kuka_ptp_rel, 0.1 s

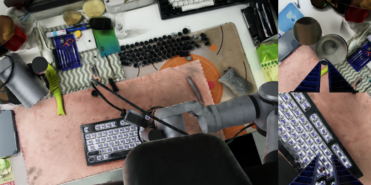R joints -48 -35 75 -126 -36 87 -51, 201 -26 38, 13 21 -97, 83 -55 0, 33. L joints -67 75 -72 -110 63 79 -23, 391 332 136, 22 30 -93, 81 -59 0, 17. Camera 147 22 1113, 16 -3 -99, -18 -98 0

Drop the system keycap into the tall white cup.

R: GRIP(32.8)
L: PTP_REL {A1 -0.01, A2 -0.12, A3 0.00, A4 0.60, A5 0.07, A6 -0.21, A7 0.43}
L: GRIP(0.0)
